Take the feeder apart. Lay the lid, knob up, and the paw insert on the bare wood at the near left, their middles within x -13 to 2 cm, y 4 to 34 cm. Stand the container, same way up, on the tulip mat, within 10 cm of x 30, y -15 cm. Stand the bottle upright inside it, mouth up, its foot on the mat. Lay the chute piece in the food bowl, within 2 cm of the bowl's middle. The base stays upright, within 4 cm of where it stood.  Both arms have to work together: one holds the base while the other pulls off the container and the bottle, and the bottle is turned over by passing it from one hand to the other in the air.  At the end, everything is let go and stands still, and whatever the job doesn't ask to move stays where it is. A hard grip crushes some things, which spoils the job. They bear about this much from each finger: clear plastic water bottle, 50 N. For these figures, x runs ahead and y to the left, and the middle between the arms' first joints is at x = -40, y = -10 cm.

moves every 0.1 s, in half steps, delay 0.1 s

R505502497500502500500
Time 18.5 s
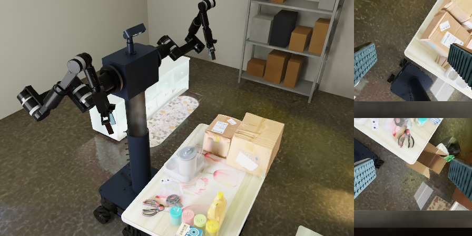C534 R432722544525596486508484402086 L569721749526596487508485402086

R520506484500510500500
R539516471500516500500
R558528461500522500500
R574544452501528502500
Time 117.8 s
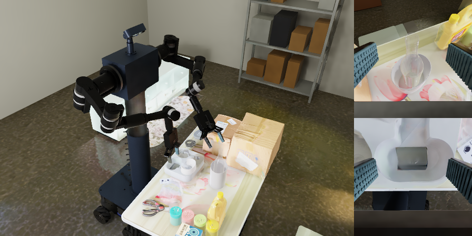C534 R502833618510599494450500413083 L565785591544562435417501444083

hold
hold
hold
hold
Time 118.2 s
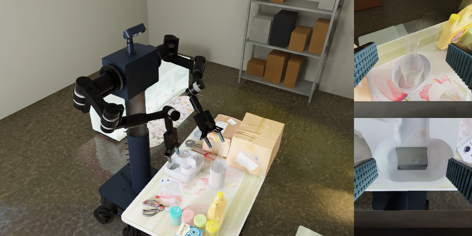C534 R502833618510599494450500413083 L565785591544562435417501444083

hold
hold
hold
hold
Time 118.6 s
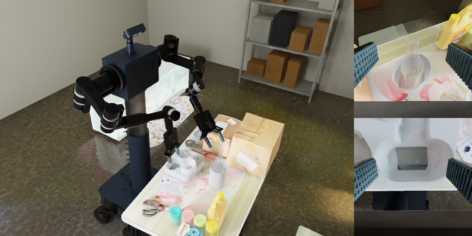C534 R502833618510599494450500413083 L565785591544562435417501444083

done
